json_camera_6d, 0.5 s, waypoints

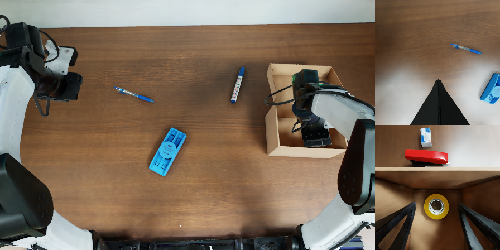R 393 21 786, 57 33 76, -6 93 -36, 78. L -308 -91 704, 3 4 100, 100 8 -3, 0. Camera 791, 1 -35 -94
{"right": {"position": [0.393, 0.021, 0.786], "rotation": [0.823, -0.158, -0.546, -0.061, 0.931, -0.361], "gripper": 0.078}, "left": {"position": [-0.308, -0.091, 0.704], "rotation": [0.080, -0.996, 0.039, 0.996, 0.079, -0.031], "gripper": 0.000}}

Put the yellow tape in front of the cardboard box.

{"right": {"position": [0.392, 0.033, 0.815], "rotation": [0.826, -0.173, -0.536, -0.049, 0.926, -0.375], "gripper": 0.079}, "left": {"position": [-0.308, -0.091, 0.704], "rotation": [0.079, -0.996, 0.038, 0.996, 0.078, -0.030], "gripper": 0.000}}
